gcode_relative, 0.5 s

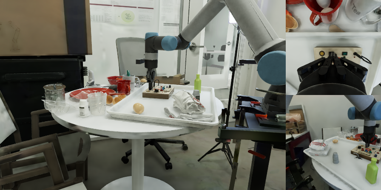R 637 -174 58, 0 0 -100, 5 -100 0, 1. Camera 264 986 320, 33 -91 -25, -94 -34 1

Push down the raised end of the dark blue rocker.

G91 G1 X-11.2 Y6.5 Z21.3 A0.0 B0.0 C0.0 S0.0
